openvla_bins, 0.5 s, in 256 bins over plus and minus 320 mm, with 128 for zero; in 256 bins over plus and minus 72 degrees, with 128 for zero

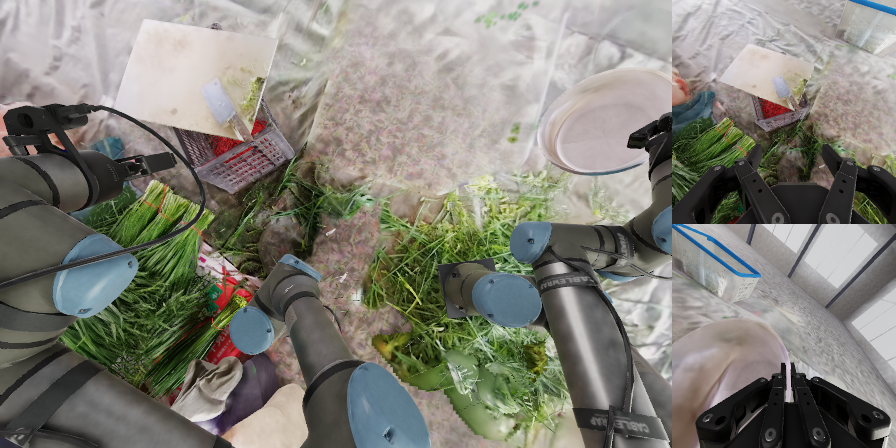R 641 -203 485, 54 -71 45, 73 13 -67, 8. L -353 -116 500, 3 -37 93, 98 -17 -10, 88. Camera 1049, -13 -12 -99

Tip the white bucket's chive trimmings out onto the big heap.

126 124 130 128 128 126 0 128 128 128 128 128 128 255
